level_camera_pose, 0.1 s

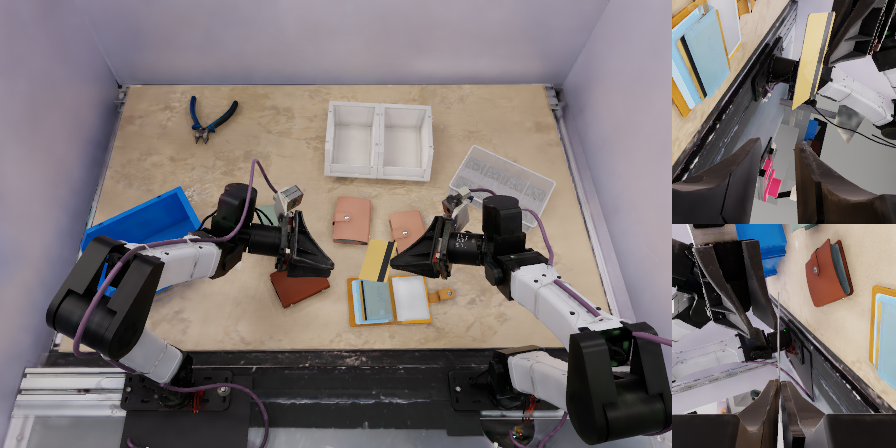R 115 812 367, -91 33 25, 31 94 -12, 0. L -19 827 362, 97 26 -3, 26 -97 5, 25. Camera 959, 0 88 48, 100 0 0
R529703342409533525531594488000 L495707341597526497526403505025

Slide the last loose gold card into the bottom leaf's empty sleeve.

R527698340404519519518598494000 L493700341599502490503400502030
